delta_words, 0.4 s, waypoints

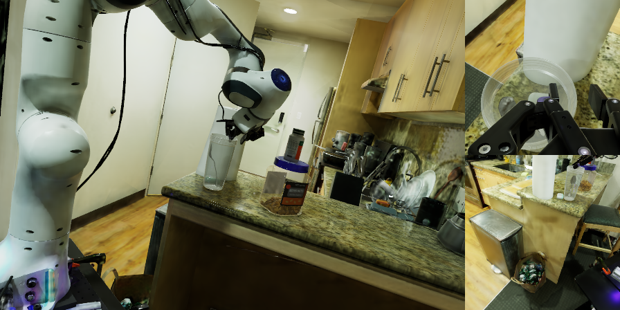R 50 156 1104, -19 65 74, 97 2 24, 38. Camera 344, 4 19 98, 97 -22 0

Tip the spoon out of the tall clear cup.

R left 2 down 2 away 3 ccw 1 tipright 1 close 38
